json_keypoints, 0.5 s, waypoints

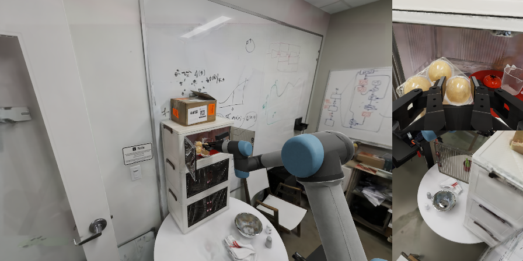R 810 92 708, 95 20 -23, 22 -97 6, 36. Camera 33 616 1107, 83 -47 -31, -50 -87 -1
{"arm": {"points": [695.7, 68.5, 735.5, 803.9, 119.5, 705.9, 816.1, 64.7, 709.5]}}

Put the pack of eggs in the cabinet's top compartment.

{"arm": {"points": [830.0, 102.1, 683.9, 942.5, 136.1, 657.6, 946.9, 116.3, 658.8]}}
